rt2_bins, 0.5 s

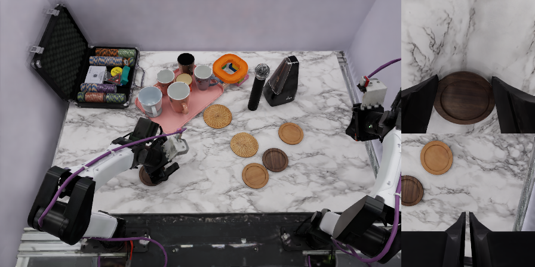R 269 -396 199, 64 12 -75, 18 -98 -1, 5. L 231 174 18, 21 -45 -87, -92 -40 -1, 73. Camera -165 47 947, 49 -1 -87, -1 -100 0

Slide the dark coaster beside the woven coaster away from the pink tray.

0 128 128 128 128 128 128 240 135 113 163 129 129 129 7
